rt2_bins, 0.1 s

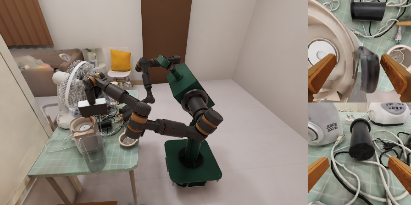R 656 64 86, 86 13 -49, 15 -99 0, 72. L 748 211 216, 11 -24 -97, -97 -26 -5, 52. Base. Head 8 52. Camera 456 931 808, -7 -82 -56, -100 8 0

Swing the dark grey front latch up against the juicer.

0 128 128 128 128 128 128 1 128 128 123 128 129 127 132 128 128 128 128 128
